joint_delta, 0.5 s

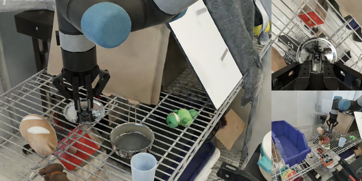R joints -200 -41 80 -129 -90 20, 727 -125 55, 1 0 -100, -65 -76 0, 16. Camera 210 364 558, 50 -67 -55, -80 -60 0

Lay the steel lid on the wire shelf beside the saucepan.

R501527496482499501484
